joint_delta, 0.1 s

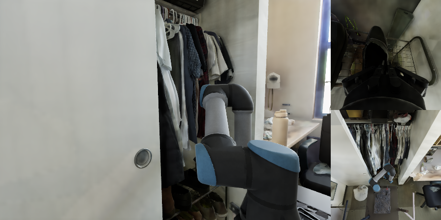R joints -232 -27 124 -221 -68 -52, 511 -288 -149, 61 -18 -77, 4 -97 26, 6. Camera -166 480 403, 80 -59 -11, -60 -80 -3

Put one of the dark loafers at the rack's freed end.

R400512419589571432494
